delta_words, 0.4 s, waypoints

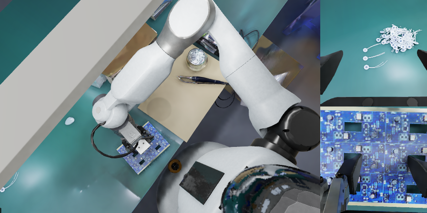R -66 1005 76, 26 93 -28, -74 1 -68, 60. L -532 806 -122, -43 58 69, 85 2 52, 98. Camera 1032, 0 97 23, 100 0 0

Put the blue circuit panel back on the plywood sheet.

R right 123 up 24 away 97 ccw 12 close 41
